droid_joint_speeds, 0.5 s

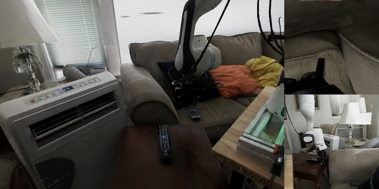R joints 3 35 8 -151 36 191 21, 379 19 82, 5 -2 -100, 73 68 2, 70. Camera -12 675 513, 68 -59 -44, -68 -73 -6

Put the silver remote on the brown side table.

[-0.17, 0.07, -0.13, 0.16, -0.13, -0.14, -0.15, 0.20]
